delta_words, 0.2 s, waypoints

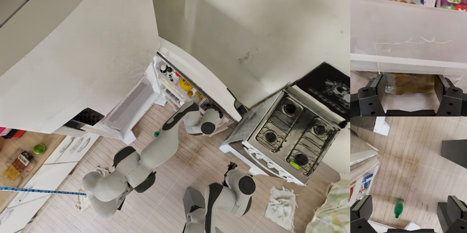R 281 1160 -110, 0 100 3, -36 3 -93, 85. L 249 1271 300, 27 81 53, -85 -6 52, 55. Camera 1475, 0 98 18, 100 0 0

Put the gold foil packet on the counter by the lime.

L left 6 up 18 near 6 tipaway 1 tipright 1 close 40
